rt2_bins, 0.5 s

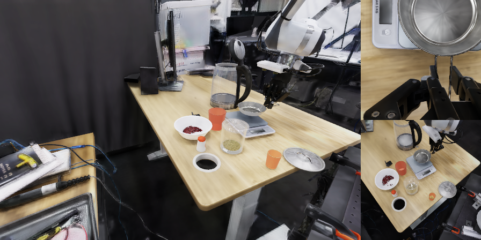R 489 -255 81, 11 25 -96, 90 -44 -2, 24. Camera 204 528 418, 66 -58 -49, -67 -75 -2

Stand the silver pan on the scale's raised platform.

0 131 143 120 128 127 118 255
